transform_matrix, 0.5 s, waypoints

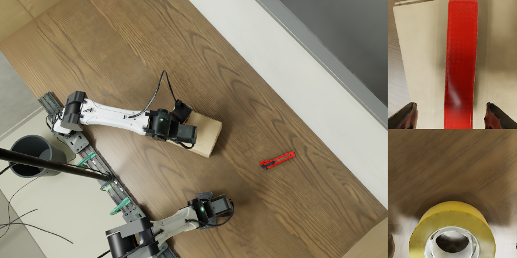R 235 -347 25, 17 -11 -98, -52 -85 0, 81. L 329 -38 150, 31 14 -94, 32 -95 -4, 44. Camera 215 -277 1225, 15 17 -97, 77 -64 0
right matrix: 0.837 -0.519 0.172 0.235 -0.508 -0.855 -0.107 -0.347 0.203 0.002 -0.979 0.025; gripper: 0.081
left matrix: 0.898 0.316 0.306 0.329 0.284 -0.948 0.144 -0.038 0.335 -0.042 -0.941 0.150; gripper: 0.044

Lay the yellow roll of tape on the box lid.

right matrix: 0.847 -0.503 0.169 0.235 -0.494 -0.864 -0.094 -0.346 0.193 -0.004 -0.981 0.019; gripper: 0.082
left matrix: 0.891 0.310 0.332 0.330 0.287 -0.951 0.117 -0.045 0.352 -0.009 -0.936 0.177
